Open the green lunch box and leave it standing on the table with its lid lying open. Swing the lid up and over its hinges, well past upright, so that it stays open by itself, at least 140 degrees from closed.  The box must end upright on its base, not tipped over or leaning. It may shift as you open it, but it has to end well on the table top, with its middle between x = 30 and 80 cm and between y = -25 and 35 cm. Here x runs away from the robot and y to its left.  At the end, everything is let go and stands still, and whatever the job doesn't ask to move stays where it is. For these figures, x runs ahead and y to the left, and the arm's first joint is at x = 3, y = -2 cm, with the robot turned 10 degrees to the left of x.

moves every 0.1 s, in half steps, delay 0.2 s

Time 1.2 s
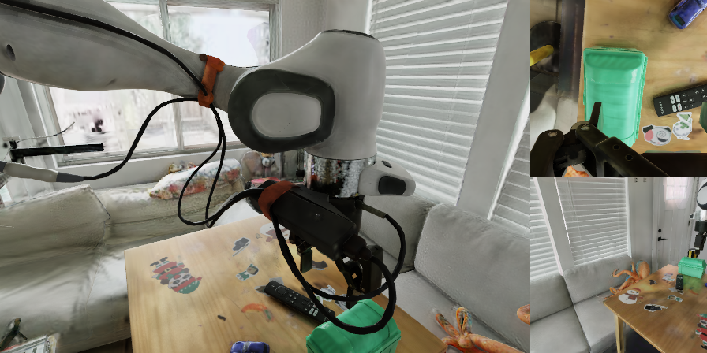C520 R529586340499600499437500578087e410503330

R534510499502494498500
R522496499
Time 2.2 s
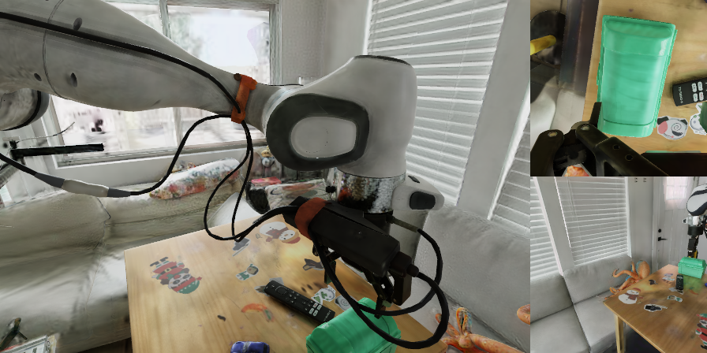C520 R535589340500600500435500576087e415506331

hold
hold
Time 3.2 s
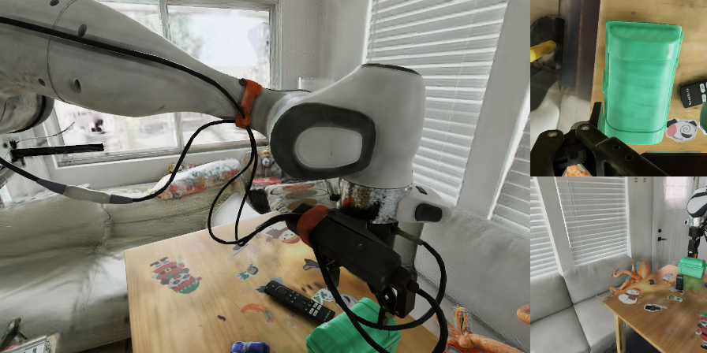C520 R536592337499600500441499581087e417507331

R499550496500510498500
R495540497500508498500
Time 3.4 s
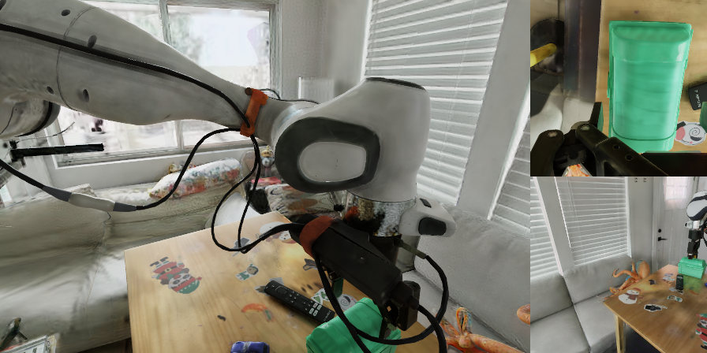C520 R537597336499600500443499582087e419508331

R493524497500508498460
R493514497500506498460
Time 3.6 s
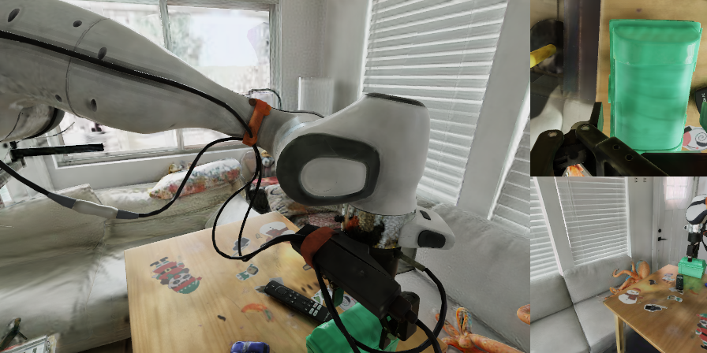C520 R537600336499600500443499582087e420509332

R493506497500506498460
R494504499500506498470
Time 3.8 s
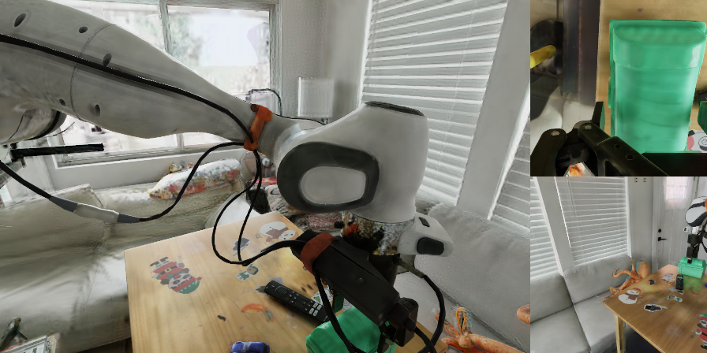C520 R537601336499600500443499582071e420509332

R494498499492506493477
R494494499485506487477
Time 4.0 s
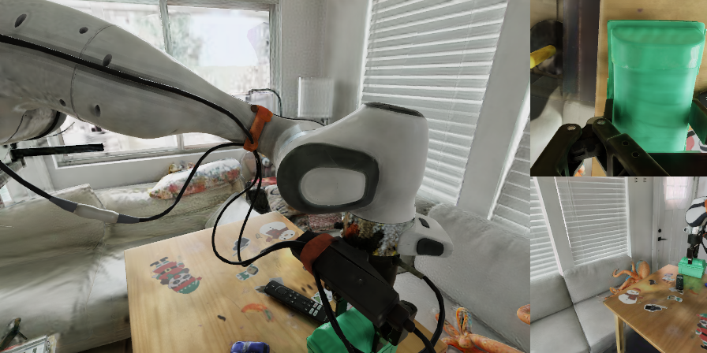C520 R537601336499600500443499582068e420509332

R490486500471504480477
R484480501459504472490
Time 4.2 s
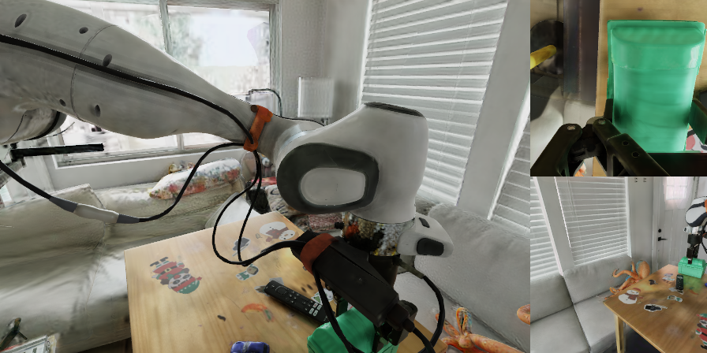C520 R538601336501600499444501583068e419509332

R477476507447502464490
R472472510440502460490
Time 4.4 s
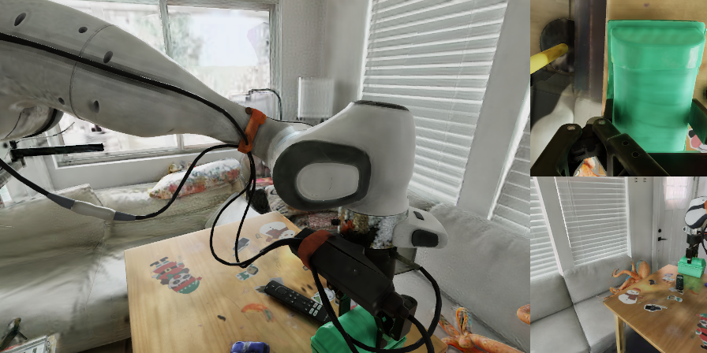C520 R539600336506599490445512583068e417508333

R466472514433500455490
R465472516430500452490
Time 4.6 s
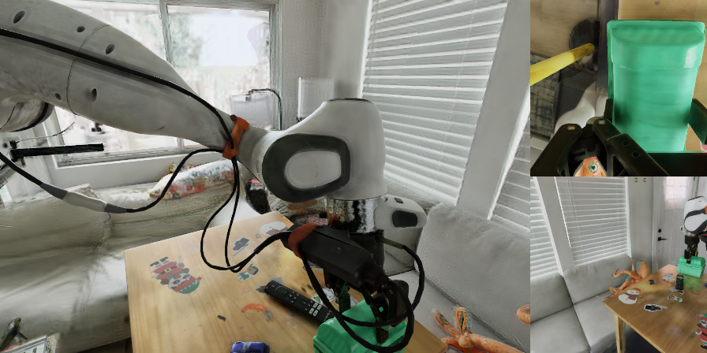C520 R539598337518593469449536578068e412505336

R463474516430500450490
R465476518429498448490
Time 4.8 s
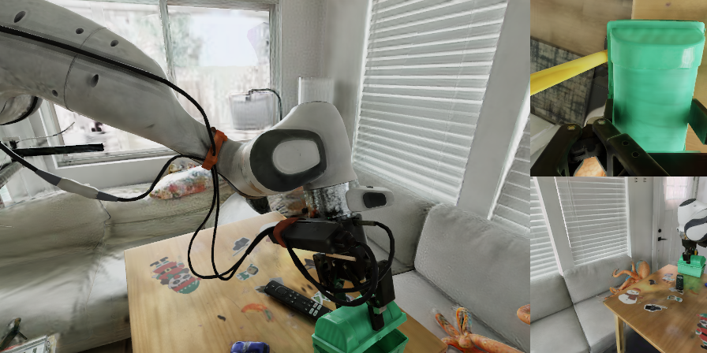C520 R538596338526586456452551571068e410504338

R466478514430500450490
R470480511432500451490
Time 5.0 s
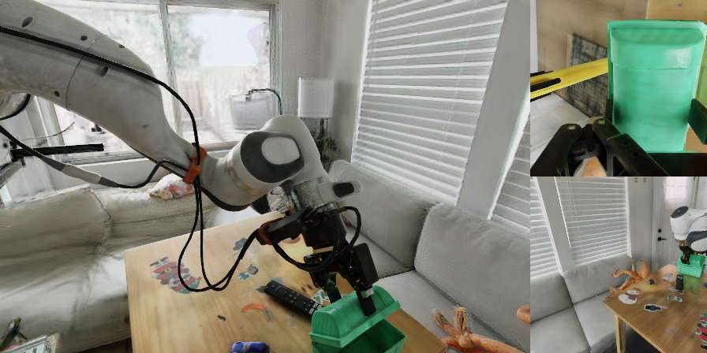C520 R536595341539568438462573556068e407504341

R477482509437500456490
R485484507442500459490
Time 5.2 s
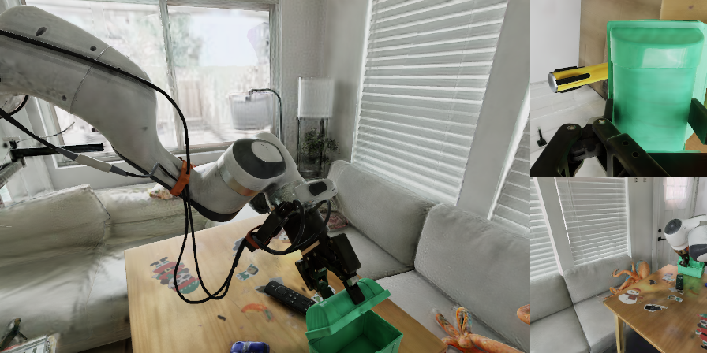C520 R533594343546552428471586543068e406505345

R491486504454500465490
R494488501461500472490
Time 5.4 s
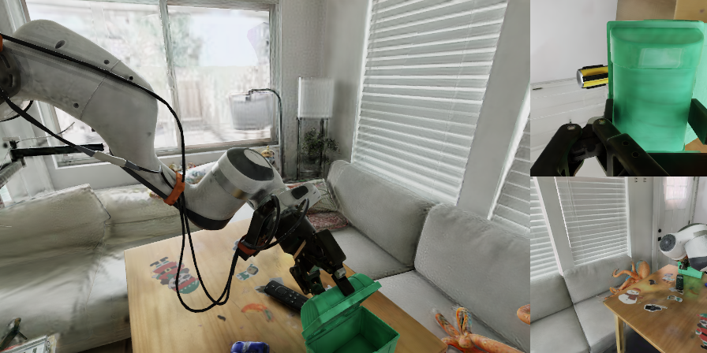C520 R532593344550537422479593530068e407507350

R497488497475500481490
R499488494485500487490
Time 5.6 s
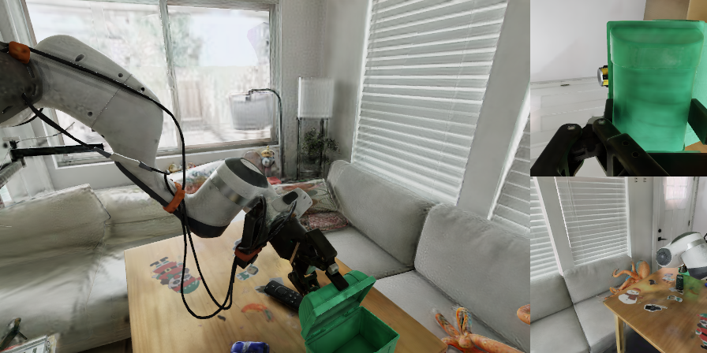C520 R531593345552529419483596523068e407508352

R501488494492500492490
R501490494494500493490
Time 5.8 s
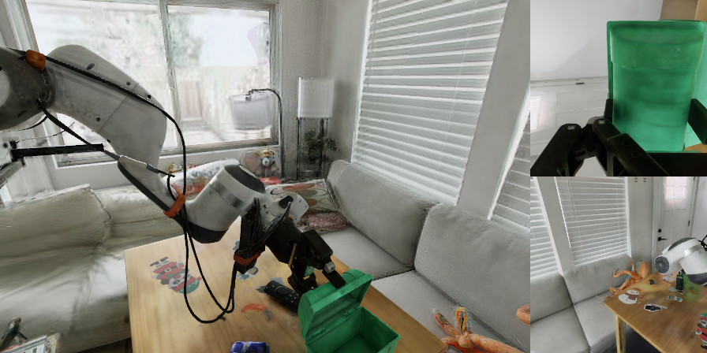C520 R531593345552524418486597519068e408509354

R501490494497500495490
R501488494497500495490
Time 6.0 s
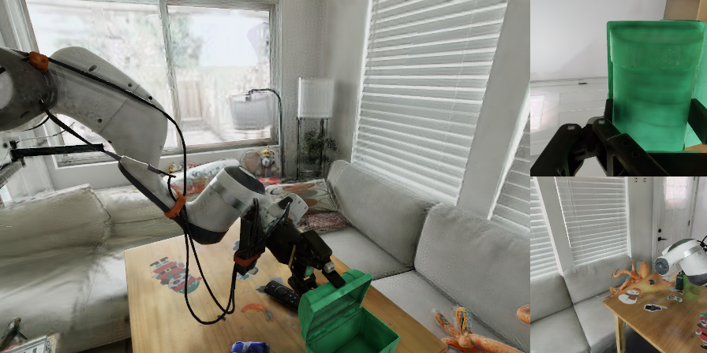C520 R531593345552524418486597519068e408509355

R501490496497498495490
R500490500497498495490
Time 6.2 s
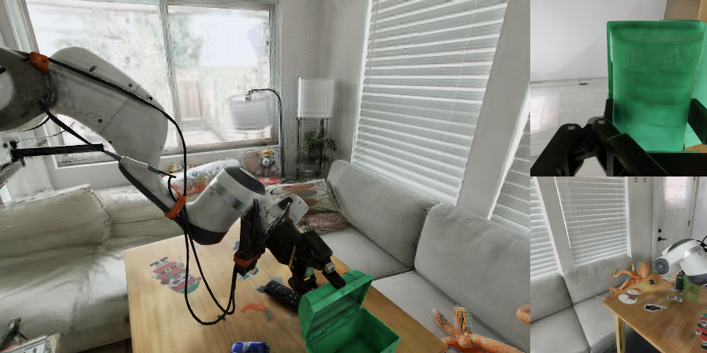C520 R531593344552523418487597519068e408510355

R498492502
R497494503
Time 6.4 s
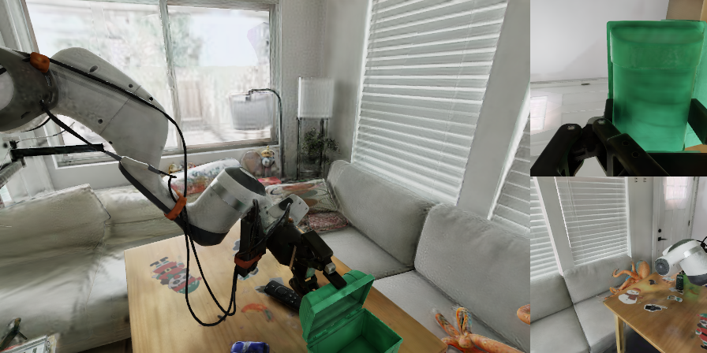C520 R532592344553521418488598518068e408510355

R498494500
R498496498
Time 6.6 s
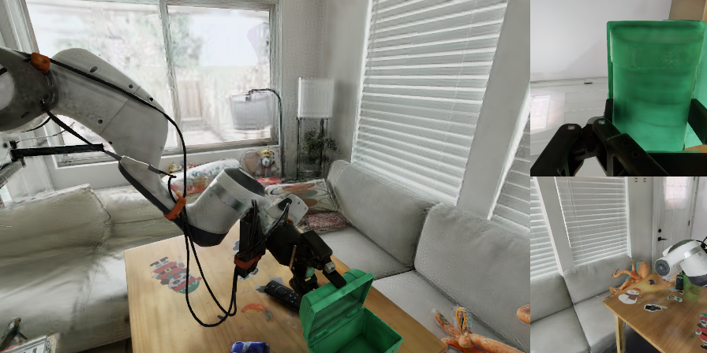C520 R531592344553521418489598518068e407510355

hold
hold
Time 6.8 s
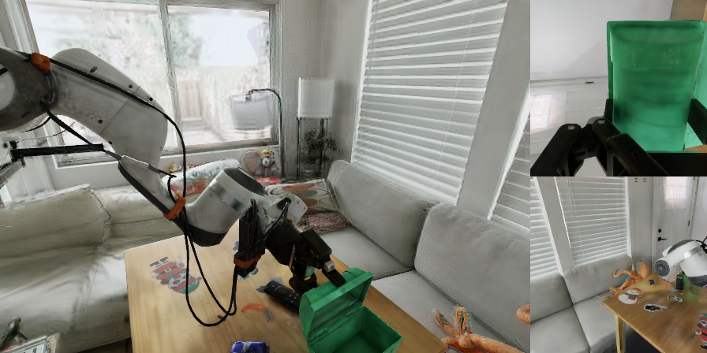C520 R531592344553520418489598517068e407510355

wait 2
R498498500500500502519
R496498501500500502519
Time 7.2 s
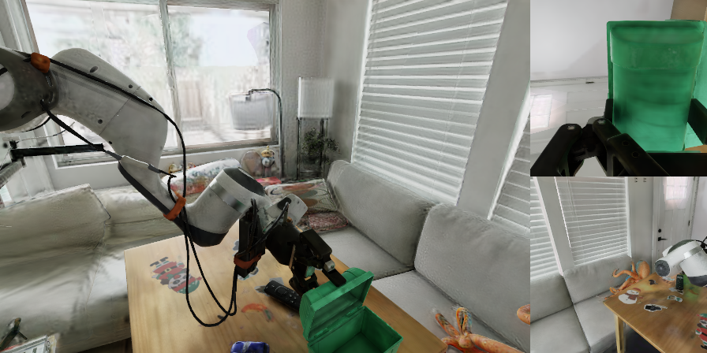C520 R531592344553520418489598517068e407510355

R497502503502500502519
R497504503502500502512
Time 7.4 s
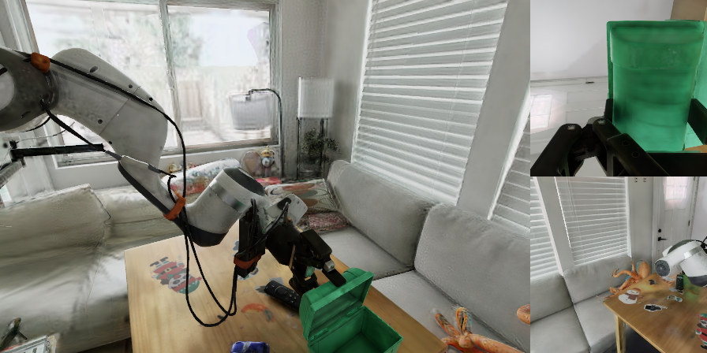C520 R531592344553520418489598517079e407510355

R492510512505500503500
R486516519508500507500
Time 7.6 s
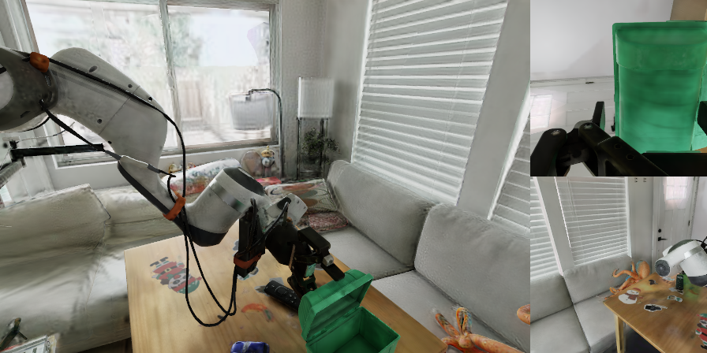C520 R531592344553520418489598517087e407509355

R482524529512500510500
R477530534519500514500
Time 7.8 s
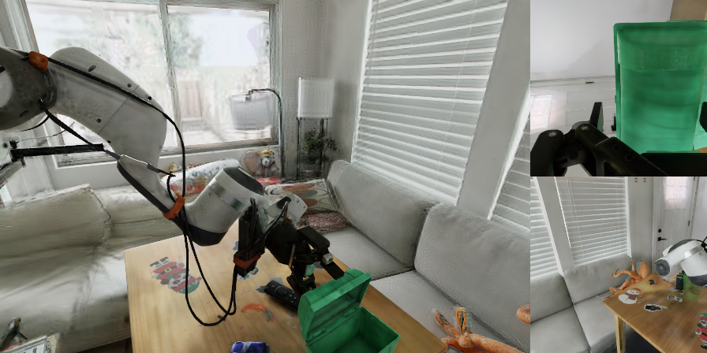C520 R531592345554521418489598518087e407509355

R475536536527502519500
R477538536530500524500
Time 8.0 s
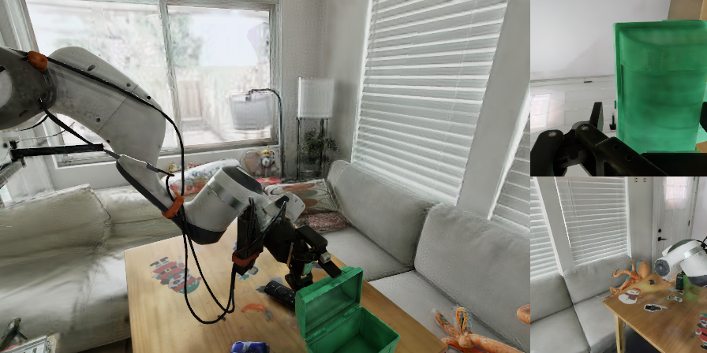C520 R529593347553525419488597521087e406509355

R479536535532500526500
R481536535534498525500
